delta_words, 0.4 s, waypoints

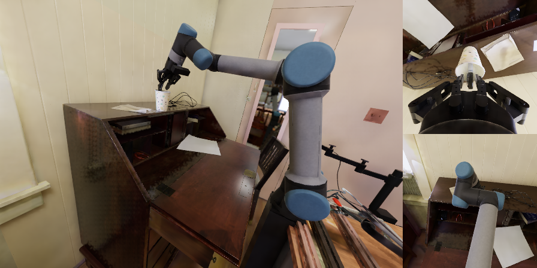R -200 35 807, -38 84 38, -70 1 -71, 32. Camera 422, 6 32 95, 98 -17 0

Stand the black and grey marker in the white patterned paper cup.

R right 72 up 73 near 36 tipaway 0 open 28
